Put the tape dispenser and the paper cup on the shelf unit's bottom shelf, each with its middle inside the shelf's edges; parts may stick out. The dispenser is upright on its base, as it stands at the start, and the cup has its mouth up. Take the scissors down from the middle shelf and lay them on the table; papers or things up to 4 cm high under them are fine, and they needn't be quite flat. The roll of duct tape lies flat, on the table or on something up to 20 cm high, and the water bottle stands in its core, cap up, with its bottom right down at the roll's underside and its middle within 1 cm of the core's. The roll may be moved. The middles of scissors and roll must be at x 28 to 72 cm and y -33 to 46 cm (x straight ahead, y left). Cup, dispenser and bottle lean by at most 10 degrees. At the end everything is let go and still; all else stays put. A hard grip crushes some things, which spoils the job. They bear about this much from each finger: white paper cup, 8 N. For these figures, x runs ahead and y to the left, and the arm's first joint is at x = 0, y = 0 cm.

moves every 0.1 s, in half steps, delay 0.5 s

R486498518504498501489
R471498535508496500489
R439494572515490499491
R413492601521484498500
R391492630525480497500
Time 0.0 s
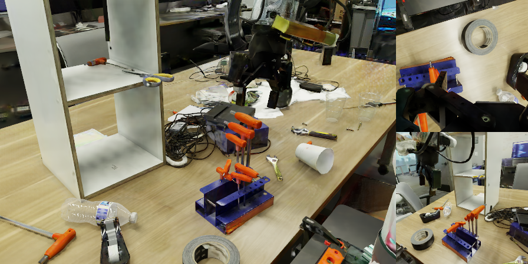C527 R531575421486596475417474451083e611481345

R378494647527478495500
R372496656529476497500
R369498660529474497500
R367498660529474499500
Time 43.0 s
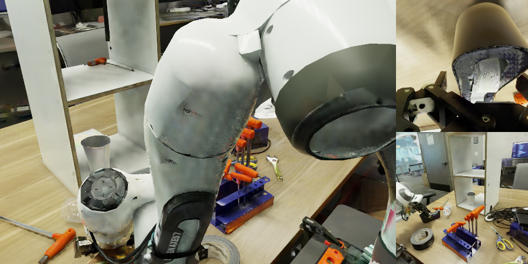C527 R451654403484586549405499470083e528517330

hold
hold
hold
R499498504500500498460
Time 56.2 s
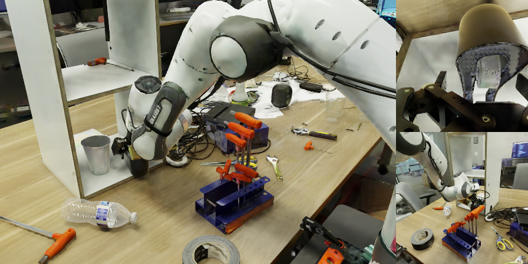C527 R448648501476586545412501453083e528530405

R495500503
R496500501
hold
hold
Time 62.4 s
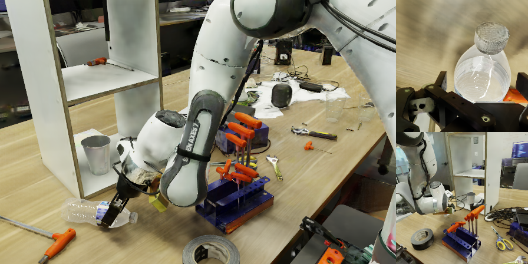C527 R441655433450586509482500402083e536519406

R494508501
R496502499
hold
R502496500
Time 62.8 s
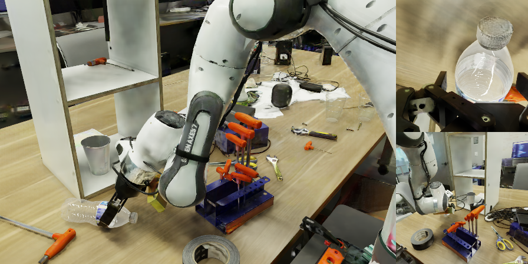C527 R440655434448585509482500402083e535520406

R504496501
R504496501
R504496501
R504496499
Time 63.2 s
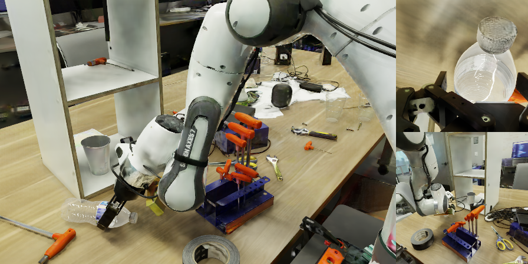C527 R439657434448585509481499402083e535522407

R504496499
R504496499500500500460
R504496499500500500460
R504496499500500500460
R504496499500500498460
R504496499500500498460
R507500497500500498460
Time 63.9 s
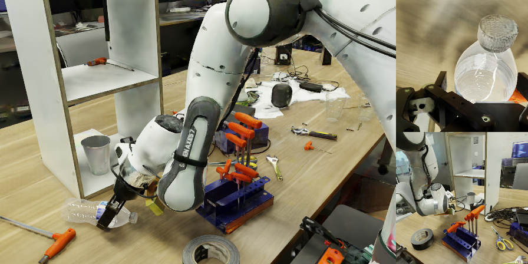C527 R439657434447585510481500402080e534522407

R507500497500500498460
R505500497500500498460
R502498498
hold
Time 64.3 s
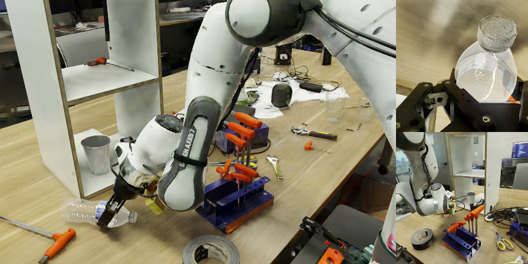C527 R438656434447584510481500402056e534522407

hold
hold
hold
hold
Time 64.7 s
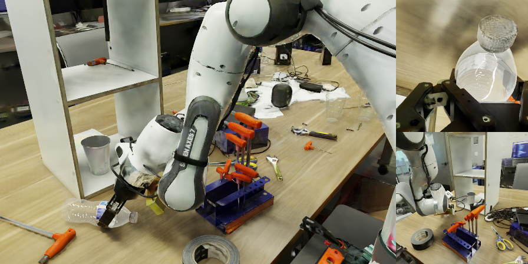C527 R439656434448585510482500402056e534521406

R502480498
R502460498
R525430488501504482490
R545410476502508468490
R571400459501514451490
R590396444501518441490
R604402435498520436490
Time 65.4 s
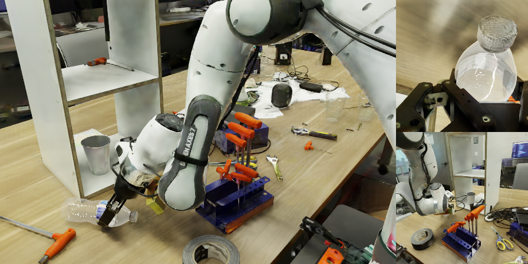C527 R439655434448585510482500402056e535520405

R611410432496520436490
R615414433492520437490
R616418435489518439490
R619416433486516438490
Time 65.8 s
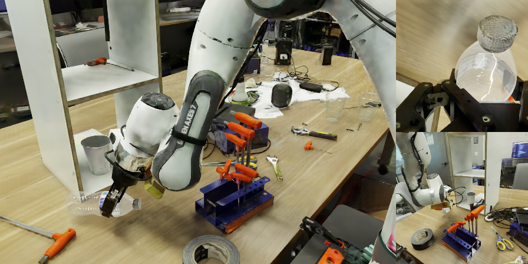C527 R446644432467593514479507402056e541507397

R617414433482512437490
R615414431474508436490
R611416430470506435490
R609432431466506432490
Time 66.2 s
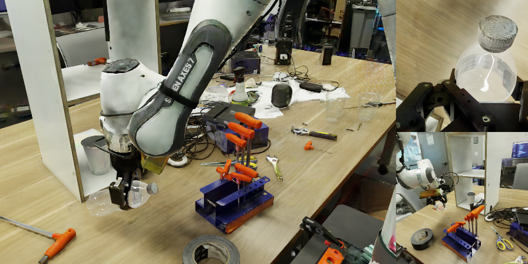C527 R464631421504599512473513404056e550493386

R604448435465506430490
R593474441465506430490
R582496447464506432490
R554526466470506445490
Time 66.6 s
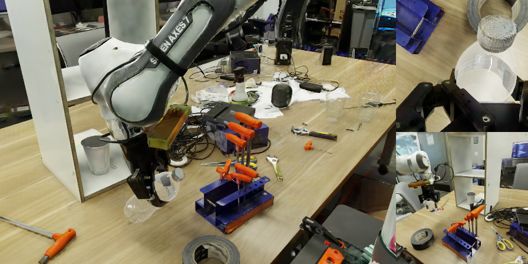C527 R484620410535594502472512405056e555488380

R530546481478506457490
R502544500487504475490
R486532509494502489490
R475520515
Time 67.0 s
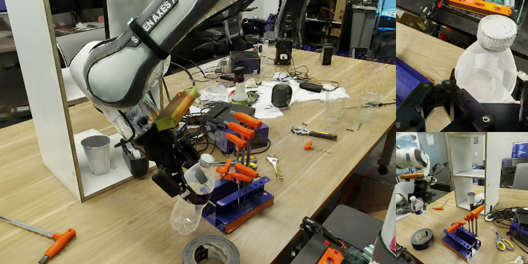C527 R508608396570569483472504404056e552490380

R472510517
R472506517
R474508517
R479510514
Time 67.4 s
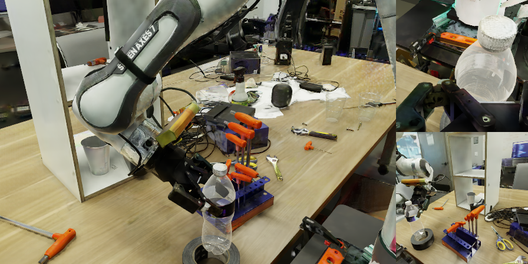C527 R515613391581553476471500404056e545495384

R486510511
R492510509
R497506506
R501502504
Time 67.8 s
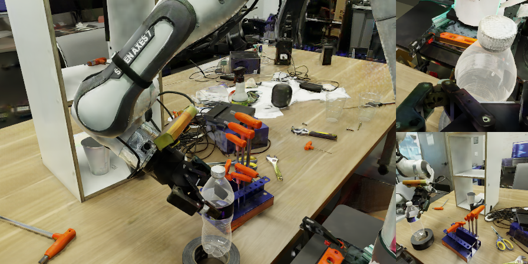C527 R513613392581554476471500404056e544497385

R502498502
R504496503
R504496503
R502496500
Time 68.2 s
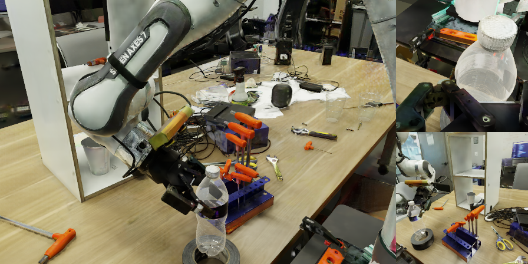C527 R511615393580554475470499404056e542498386

R502496498
R502496498
R502496498e507498507
R502496498
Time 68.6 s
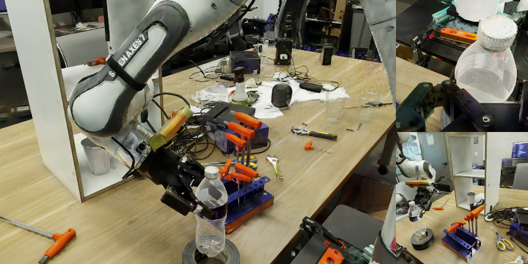C527 R511615394581553475471499404056e542499386

R502496498
R502498498
R504498501
R504500501
R504500499
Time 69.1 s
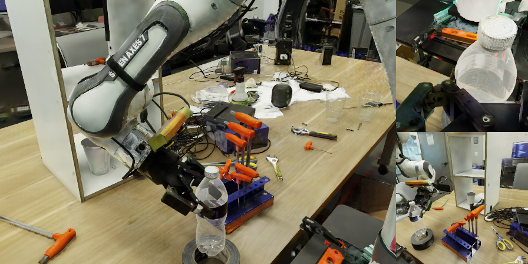C527 R511615394581553476472500404056e542499387

R504502499
R505502497
R503502496
hold
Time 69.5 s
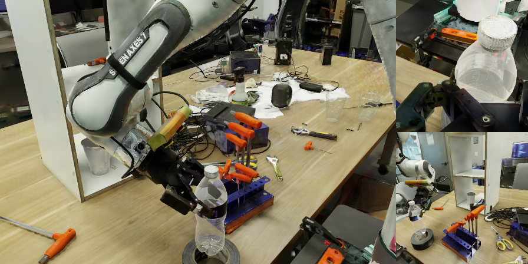C527 R511614394581554476471500404056e542499387

hold
hold
hold
R502514498
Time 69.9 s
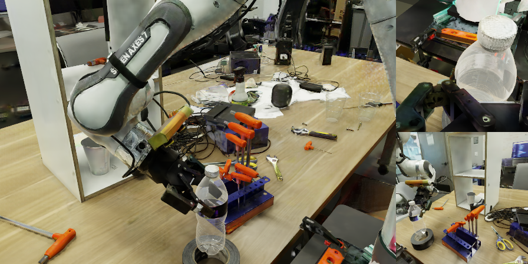C527 R511614394581554475471500404056e543499388

R505526497
R505544497
R502558498
R500570500
R496580499
R496576501
R493570503
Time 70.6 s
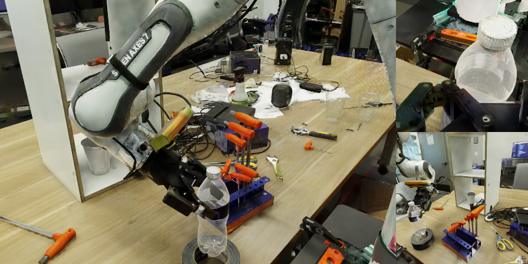C527 R512615393581553476471500404056e542499388

R493556505
R491546504
R491534506
R491526506
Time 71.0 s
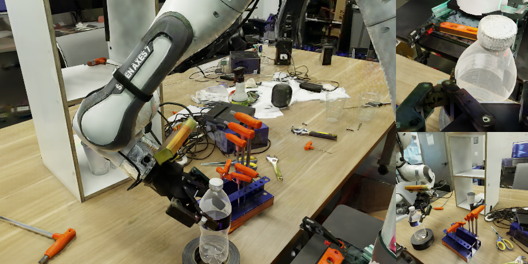C527 R513622392581554476472500404056e541501389

R491522506
R489520506
R489518506
R489518506
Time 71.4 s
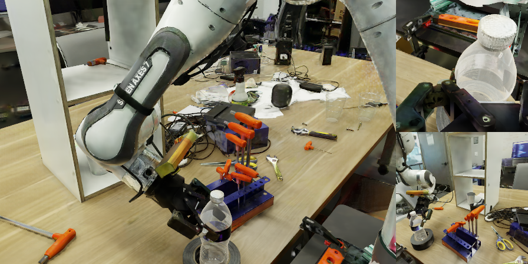C527 R514628392581554476472500404056e539504390

R489518506
R491514504
R491508502
R494502499
R496498497
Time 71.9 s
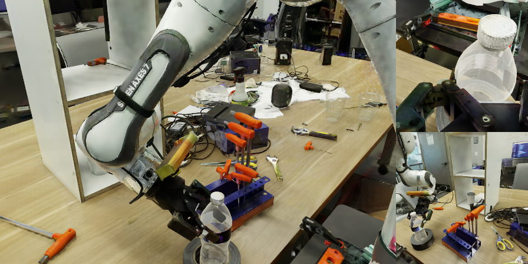C527 R514629392581554476471500404056e538504391

R500494498
R502494498
R504494501
R504494501
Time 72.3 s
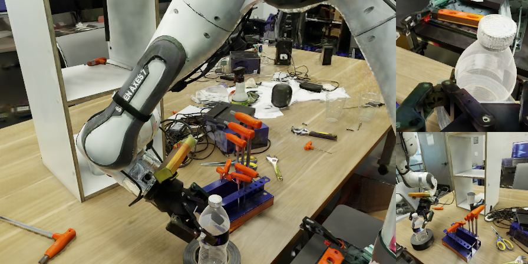C527 R513632393581554475470500404056e537506392

R504494501
R504494499
R504494499
R504494499
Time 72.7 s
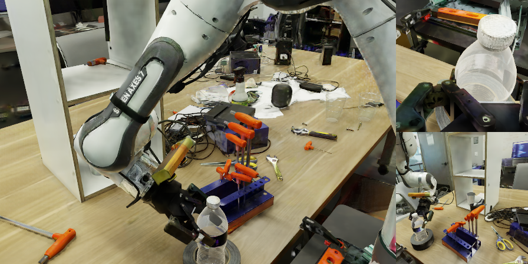C527 R512632393581554476471500404056e536507391

R504494499
R504494499
R504494499
R504496499
R504498499
R505500497
R503502496
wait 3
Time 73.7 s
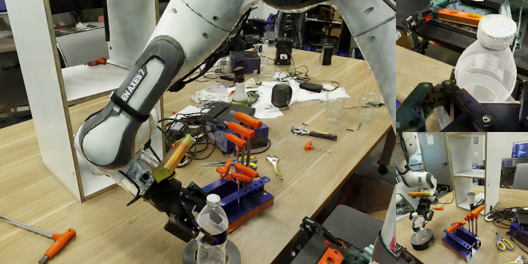C527 R512631393581554476471500404056e536506391

hold
R498500500500502500527
R498500500500502500527
R498500500500502500527
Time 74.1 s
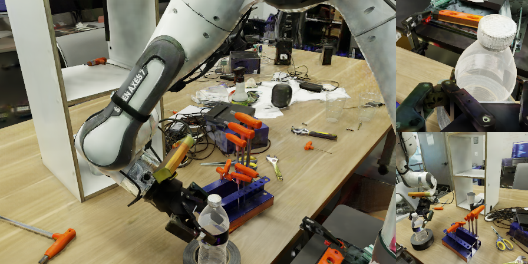C527 R513631393581553476471500404056e536506391

R498500500500502500519
R498500500500502500510
hold
hold
hold
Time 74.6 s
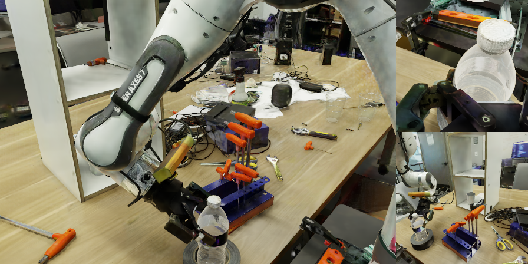C527 R513631393581553476471500404072e536506391

R487494504
R476486506
R455472514
R437460518
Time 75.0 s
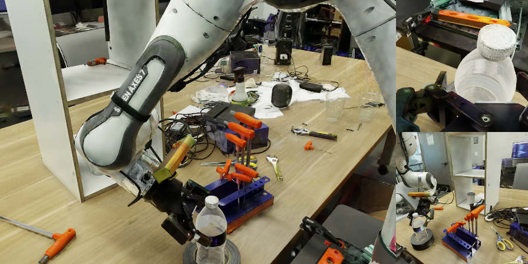C527 R513631393581553476471501404083e536506391

R416448522
R402442524
R406454521
R418470515497496495500
R444492507495496495500
R465508501495496495500
